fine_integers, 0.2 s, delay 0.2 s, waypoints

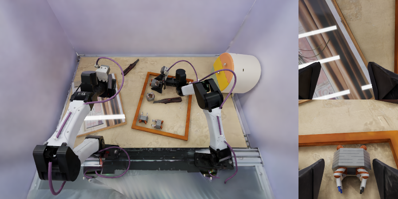R 468 43 30, 17 97 -15, 98 -18 -3, 78. L 303 299 168, 75 -9 -65, -12 -99 0, 78. Camera -118 30 856, 48 4 -88, 9 -100 0
46828,4302,2956,-14671,-11934,-12335,7824,30259,29919,16759,28068,-1627,12901,7785

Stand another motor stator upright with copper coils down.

47101,4292,3320,-14792,-11788,-12481,7784,30265,29897,16691,28134,-1632,12832,7816
